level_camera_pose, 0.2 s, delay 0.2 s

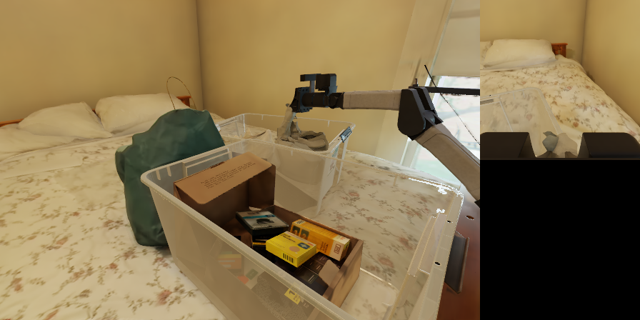R 228 220 1038, -54 13 83, 84 0 54, 11. Camera 423, 0 41 91, 100 0 0
R557555509446513583584500554011

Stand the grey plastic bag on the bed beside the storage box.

R559548507446512583584500554000
